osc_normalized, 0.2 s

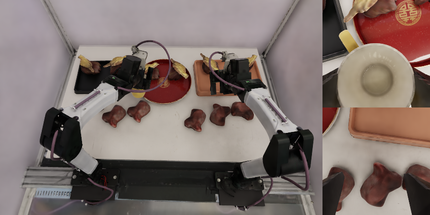R 372 -237 173, 69 12 -71, 17 -99 0, 87. L 400 134 177, 77 -15 -62, -23 -97 -5, 80. Camera -179 12 939, 50 2 -87, 3 -100 -1

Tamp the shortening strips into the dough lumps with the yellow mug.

[0.000, 0.000, 0.000, 0.000, 0.000, 0.000, -1.00, -0.118, -0.085, -0.036, 0.000, -0.005, -0.019, 0.09]
